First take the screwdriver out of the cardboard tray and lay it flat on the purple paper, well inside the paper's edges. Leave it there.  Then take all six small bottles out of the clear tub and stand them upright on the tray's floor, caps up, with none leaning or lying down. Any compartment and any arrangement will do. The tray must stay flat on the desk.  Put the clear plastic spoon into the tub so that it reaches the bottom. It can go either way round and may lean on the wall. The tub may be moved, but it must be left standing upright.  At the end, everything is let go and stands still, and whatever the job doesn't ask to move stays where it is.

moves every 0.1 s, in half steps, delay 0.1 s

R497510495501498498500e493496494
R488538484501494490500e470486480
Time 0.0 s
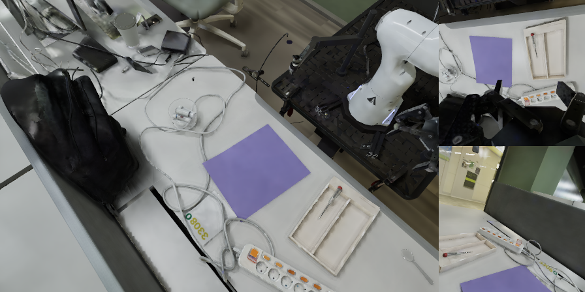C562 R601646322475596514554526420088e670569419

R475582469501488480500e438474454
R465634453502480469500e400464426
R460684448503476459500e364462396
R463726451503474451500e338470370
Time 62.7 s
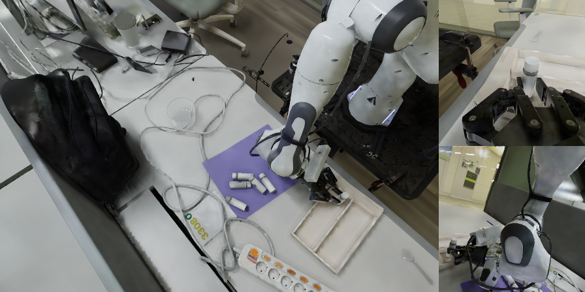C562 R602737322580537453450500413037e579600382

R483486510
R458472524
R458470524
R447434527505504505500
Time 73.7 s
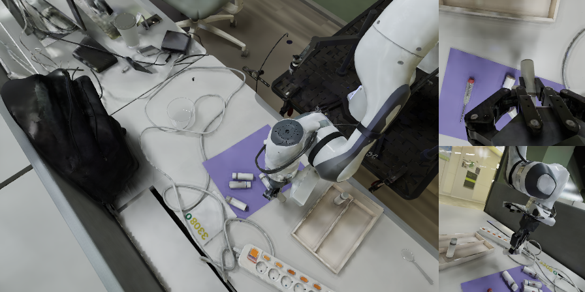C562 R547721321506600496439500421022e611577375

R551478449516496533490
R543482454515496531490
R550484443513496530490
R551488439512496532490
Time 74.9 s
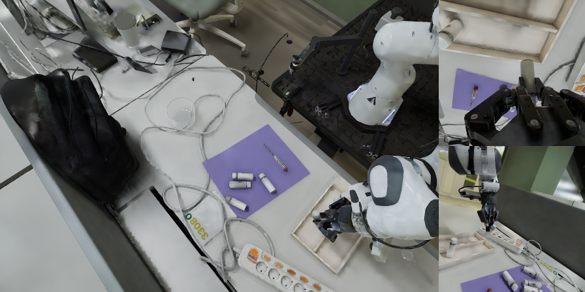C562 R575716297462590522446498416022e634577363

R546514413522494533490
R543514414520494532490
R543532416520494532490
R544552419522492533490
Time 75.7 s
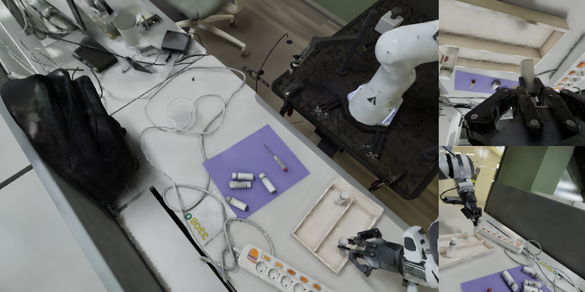C562 R589723282438571535450499413022e648593344

R495564478506498508490
R499546479505498503490
R503540480
R507536481e510536478
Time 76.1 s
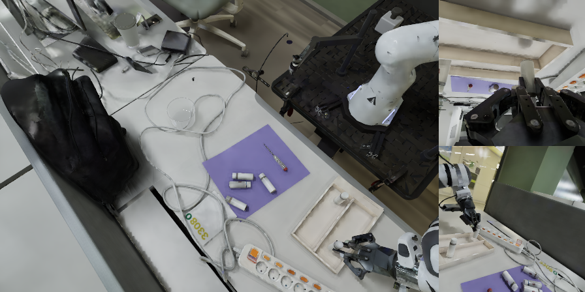C562 R587729282436568536450499413022e650599340

R508536486e510532480
R508532486
R510534486
R510536486
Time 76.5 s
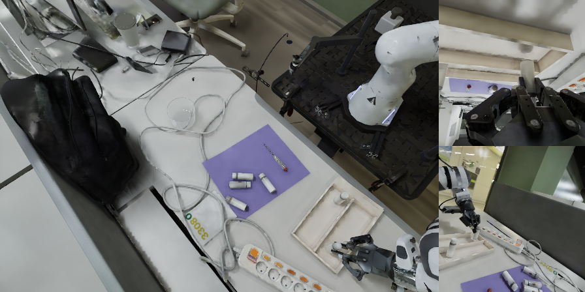C562 R587731281435567536451499413022e650601339

R510532486
R510534486
R512536485
R512534485
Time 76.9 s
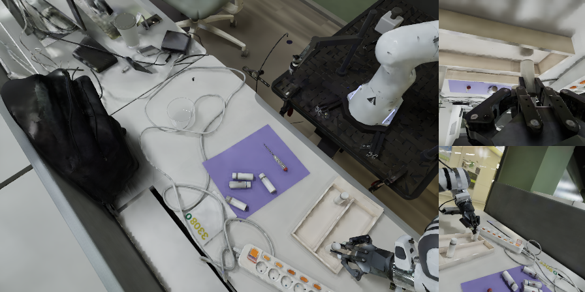C562 R587733281435566537451499413022e650603338

R512532485
R512530485
R512528485
R514524487
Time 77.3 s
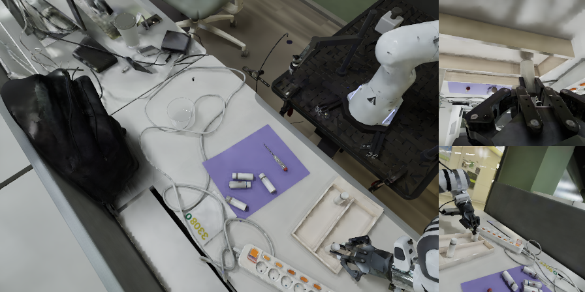C562 R587734281435567536451499413022e651604337

R510518492
R505510495
R505510497
R505510497
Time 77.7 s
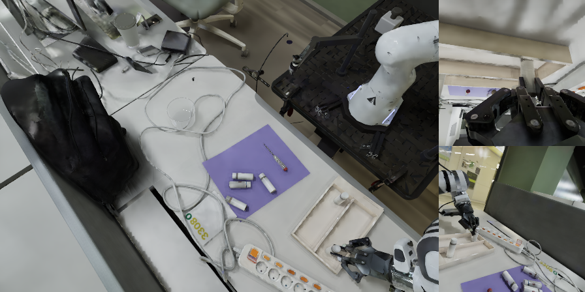C562 R588735280435567536450499413022e651605336

R505510497
R505510497
R502508499501498498490
R500506500500500500490
R500506500500500500514
R500506500500500500514
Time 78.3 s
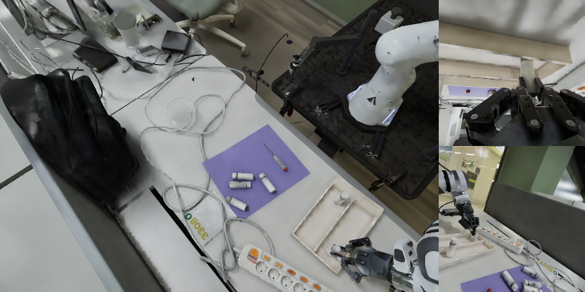C562 R588735280435567536450499413022e651605336

R500506500500500500514
R499504502499500502507
R519476493
R539450479
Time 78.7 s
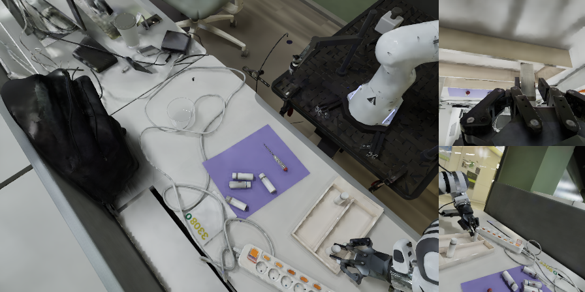C562 R588737280435567536451499413036e651606336

R529414483497508497500
R514382495497514495500
R470396519496516493500
R436420537496516491500
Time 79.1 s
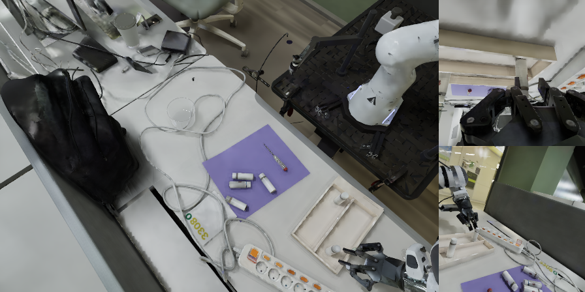C562 R591727275437568536448496415036e651603338

R415450554498516491500
R434474555500512492500e468466520
R436488553499510489500e471474517
R438492548497510489500
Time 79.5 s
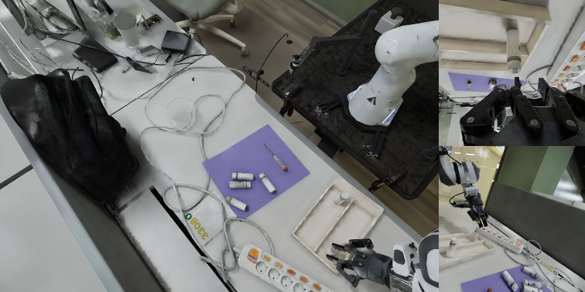C562 R578722279441570540441496419036e647599340

R429492549497510489500
R443490543496508491500
R437492543496508491500
R437492543496510491500
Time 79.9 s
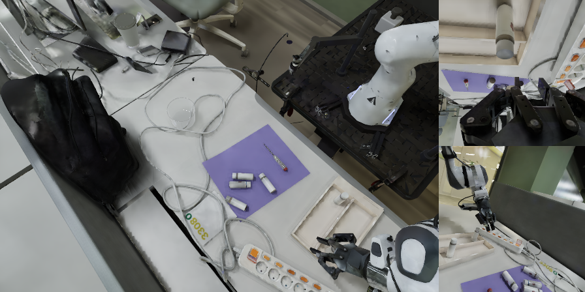C562 R567722283444572541437496422036e643599340

R428492547495512488500
R442492538495508488500
R438494539495508488506
R436496539494510490506
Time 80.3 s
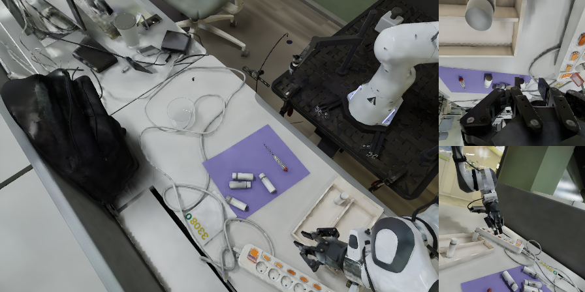C562 R556723288449575543433496426038e637599340

R429496541494512490500
R443496535496510491500
R435496533494510490500
R430498531494510490500
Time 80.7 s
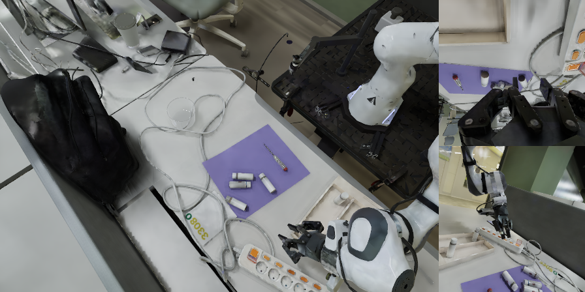C562 R546723293454577544429497430042e631599341

R419500532494510490500e461512500
R433502526496508493500e469512498
R429504525496508493506
R427508524496510493506
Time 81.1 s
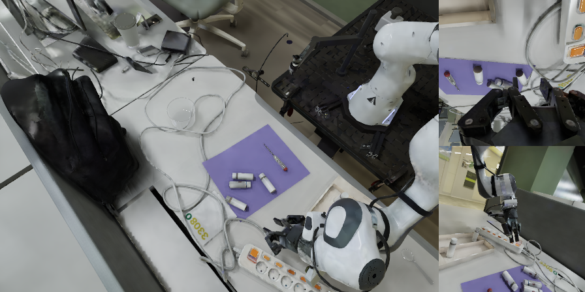C562 R535722297459580544425497434044e626600341

R418510528496510493505
R429506525498508493500
R425506526496508493500
R425508526496510493500
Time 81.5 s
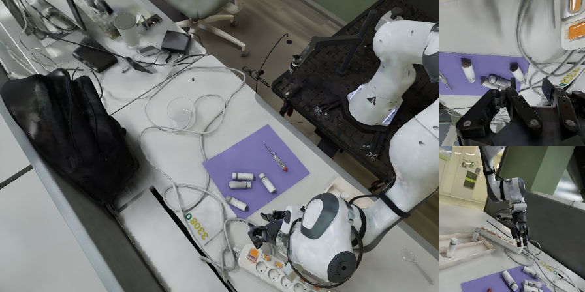C562 R524723302463582544421498438048e620603341

R421508527496510493500
R434508522496508493500
R441508520496508493500
R452508516498508493500
